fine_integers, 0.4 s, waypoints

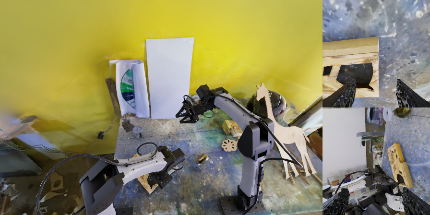R 367 -58 254, -14 89 -43, 4 -43 -90, 64. L 128 78 59, -9 14 -99, -82 -58 -1, 50. Camera -59 71 810, 68 -5 -73, -9 -100 -2
36747,-5756,25433,-20095,-1329,1179,6383,12760,7807,5863,-27100,13982,2156,4956

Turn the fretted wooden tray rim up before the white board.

36759,-5745,25393,-20158,-1402,1187,6434,12594,8333,5489,-27063,13844,2660,5033
